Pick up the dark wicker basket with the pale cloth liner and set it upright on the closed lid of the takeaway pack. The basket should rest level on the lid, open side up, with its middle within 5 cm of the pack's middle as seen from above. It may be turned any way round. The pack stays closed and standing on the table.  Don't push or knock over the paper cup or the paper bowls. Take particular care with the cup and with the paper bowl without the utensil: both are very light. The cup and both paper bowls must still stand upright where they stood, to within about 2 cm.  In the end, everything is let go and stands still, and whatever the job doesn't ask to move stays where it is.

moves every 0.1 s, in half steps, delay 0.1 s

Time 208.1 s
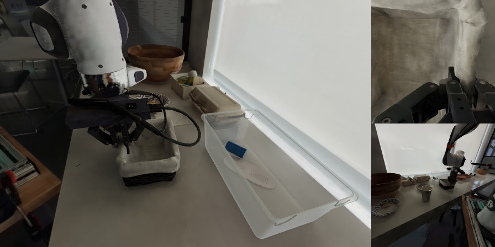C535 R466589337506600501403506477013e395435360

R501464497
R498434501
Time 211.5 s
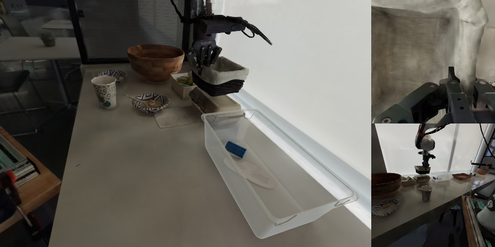C535 R520559406507600502411507455013e404454383

R506508506
R504500502
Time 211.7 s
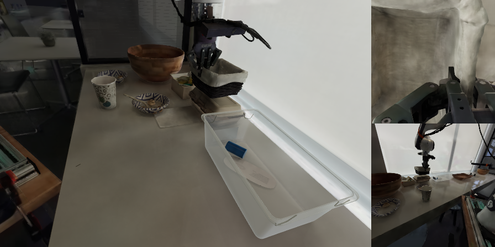C535 R520561407505600503411506455013e405456383

R501496502
R498494501
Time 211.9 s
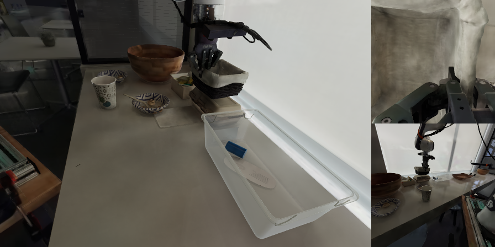C535 R521561407505600503411506454013e406457383

R496496501
R494498499
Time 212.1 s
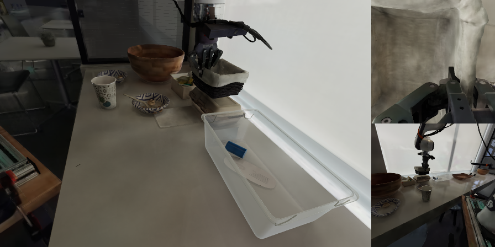C535 R521561407505600503411506454013e406457383

R494498499
R494498499
R494498499
R494498499
R494498499
R494498499
R494498499
R494498499
R496498498
R496498498
R496498498
R496500498
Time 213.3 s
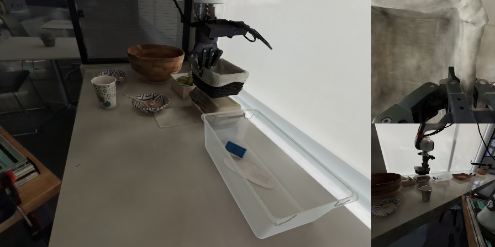C535 R521561407505600503411506454013e406457383

hold
hold
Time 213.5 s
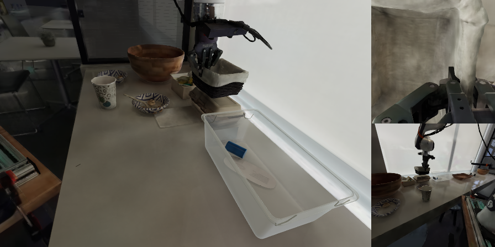C535 R520561407505600503411506454013e406456383

hold
hold
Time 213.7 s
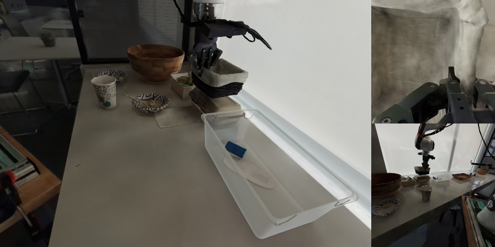C535 R520561407505600503411506454013e405456383

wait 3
R506510498
R509522499
R512536499
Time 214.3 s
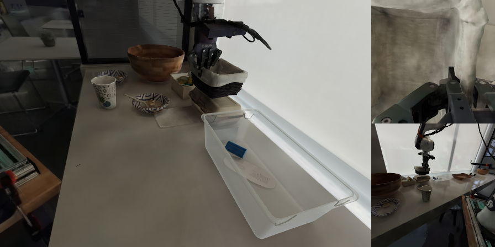C535 R520561407504600503411505454013e405456383

R516548499
R521552498
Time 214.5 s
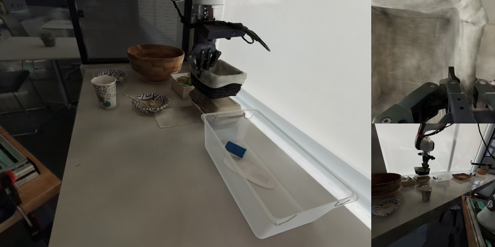C535 R519562407504600503411505454013e405456383

R522554497
R523546499
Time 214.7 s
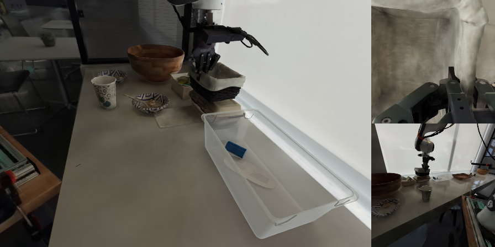C535 R519565407503600502411504454013e406457383

R523538502
R522526504
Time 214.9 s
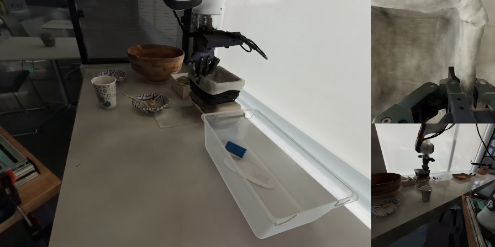C535 R519568406503600502411504454013e407459384

R522518504501500494490
R522514504503500493490
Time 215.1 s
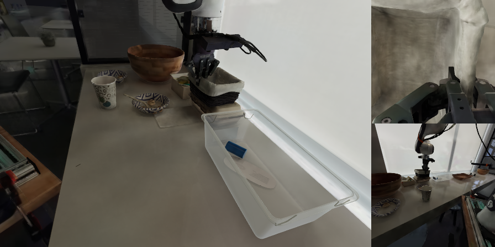C535 R519569406503600502412504454013e407459384

R521512503
R520514501
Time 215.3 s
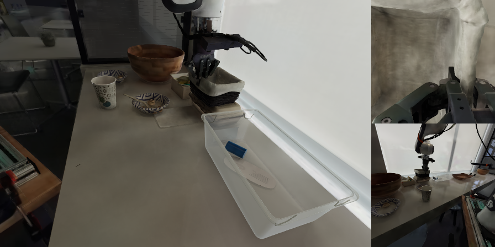C535 R519569407504600502412504453013e407459384

R518514502
R516512502
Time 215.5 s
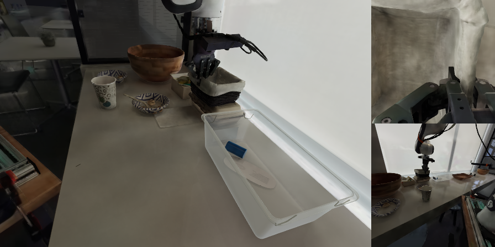C535 R520569407505600503412505453013e407459384

R513510501
R508504502
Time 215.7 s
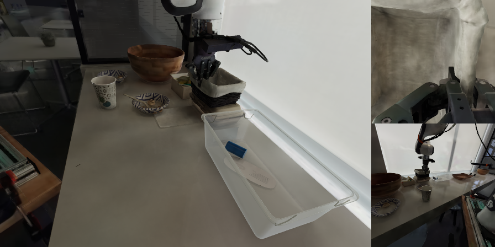C535 R521570407506600503412506454013e408460384

R506502501
R506502501
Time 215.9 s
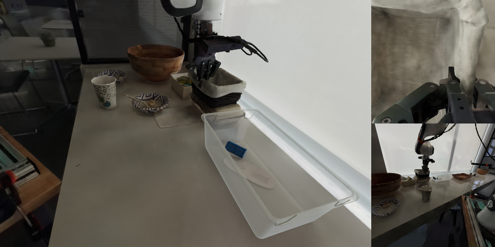C535 R521571407506600503412507454013e408460384

R506502501
R506500501
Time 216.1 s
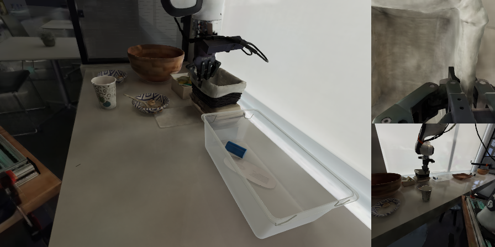C535 R521571407506600503412507454013e408460384

R503500501
hold
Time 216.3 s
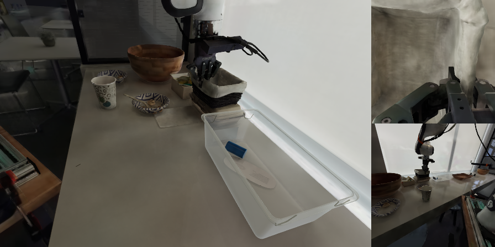C535 R522571407506600503412507454013e408461384

hold
R497500499499500503540
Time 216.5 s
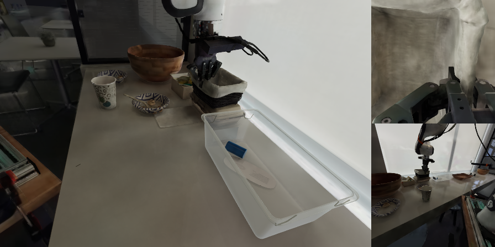C535 R522571407506600503412507454013e408461384

R497500499499500503540
R497500499499500503540
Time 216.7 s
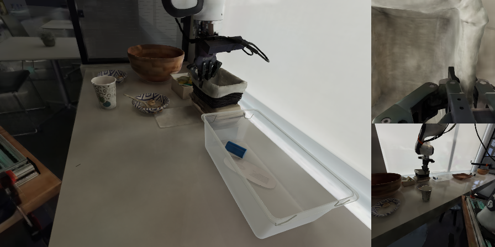C535 R522571407507600503412507454019e408461384

R496500501499500503540
R493498500499500503532
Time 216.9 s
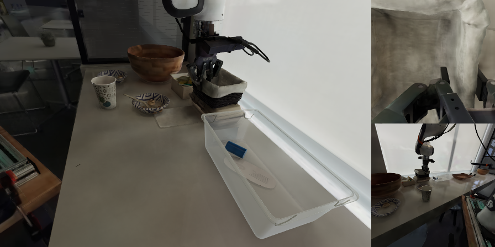C535 R522571407507600503412507454037e409461384

R494498502499500503523
R496498501499502503513
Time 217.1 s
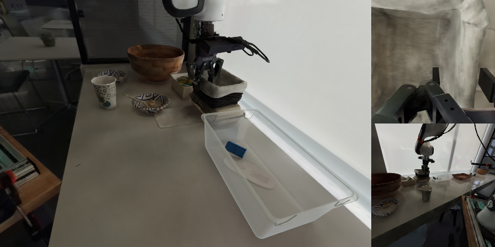C535 R522571407506600503412507453055e409461384

R497498499
hold
